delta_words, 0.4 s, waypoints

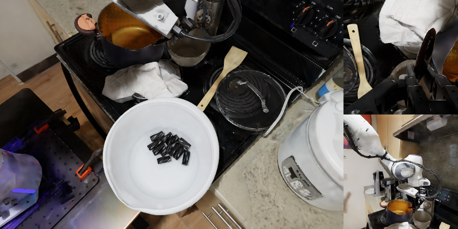R -2 438 452, 2 99 11, -79 -5 62, 16. Camera 660, 0 89 45, 100 0 0

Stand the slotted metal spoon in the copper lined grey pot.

R left 128 up 24 away 35 tipnear 8 ccw 17 tipleft 2 close 16
